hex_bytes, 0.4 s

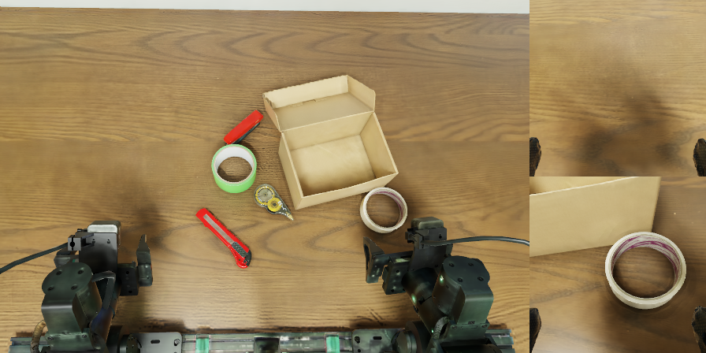R 252 690 121, -16 61 78, 99 7 14, 92. L -235 685 114, -7 60 80, 100 9 2, 92. Camera 786, 3 94 33, 100 -3 0

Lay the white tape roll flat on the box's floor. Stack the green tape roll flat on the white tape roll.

83185A81F76E6E789F20385789F82B74C7A98C50FC
